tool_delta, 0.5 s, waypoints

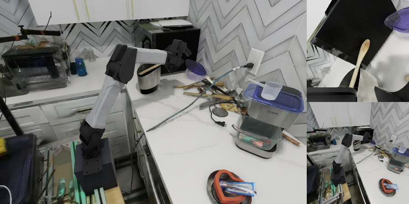R 57 372 931, -8 30 95, 67 72 -17, 73. Camera 563, -1 57 82, 100 1 0

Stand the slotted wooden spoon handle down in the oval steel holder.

R497515610534510563500
